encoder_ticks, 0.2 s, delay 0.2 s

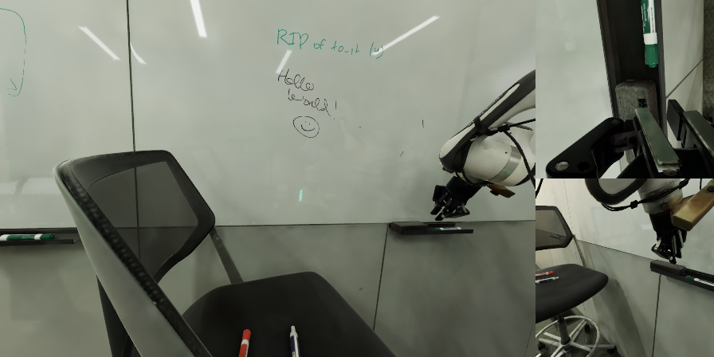R joints -27 9 4 -132 26 171 -120, 582 -273 188, 49 -13 -86, -82 28 -51, 25. Camera 109 568 403, 92 -36 -15, -36 -93 5
1741,2153,2089,547,2347,3995,680,25

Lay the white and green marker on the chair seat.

1598,2232,2180,642,2474,3974,418,25
